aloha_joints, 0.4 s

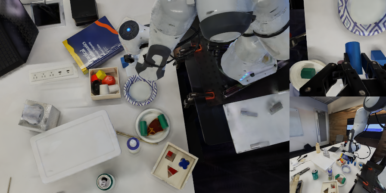R joints 14 29 -22 -147 21 166 63, 371 -116 133, -15 -5 -99, 99 -2 -15, 29. Camera 472 389 1379, -6 -27 -96, -98 21 0
[0.236, 0.514, -0.387, -2.568, 0.361, 2.895, 1.098, 0.32]

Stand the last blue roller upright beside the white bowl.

[0.989, 1.115, -0.724, -2.456, 0.298, 2.812, 1.864, 0.00]
